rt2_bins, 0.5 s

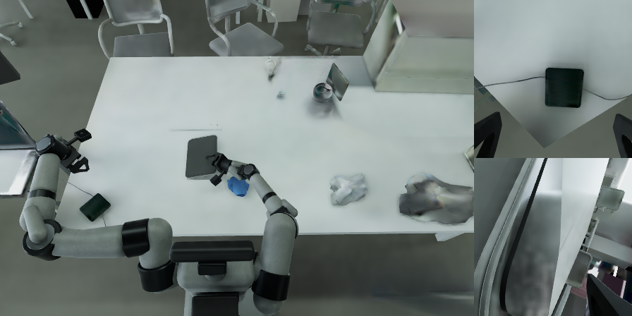R 559 58 55, 50 78 -36, 1 42 91, 48. L 412 540 291, 15 -7 -99, -64 -77 -4, 87. Camera -139 -42 1193, 53 -2 -85, -3 -100 1

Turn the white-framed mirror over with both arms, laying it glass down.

0 129 132 124 90 128 128 23 127 154 82 133 143 172 5
